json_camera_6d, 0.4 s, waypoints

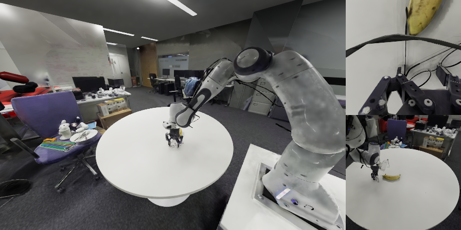R 6 241 784, -4 95 30, 94 14 -31, 63. Camera 571, 0 -90 -44
{"arm": {"position": [0.006, 0.241, 0.784], "rotation": [0.335, -0.273, 0.902, 0.941, 0.142, -0.307], "gripper": 0.063}}

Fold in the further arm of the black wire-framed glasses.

{"arm": {"position": [0.006, 0.242, 0.783], "rotation": [0.332, -0.273, 0.903, 0.942, 0.139, -0.305], "gripper": 0.063}}
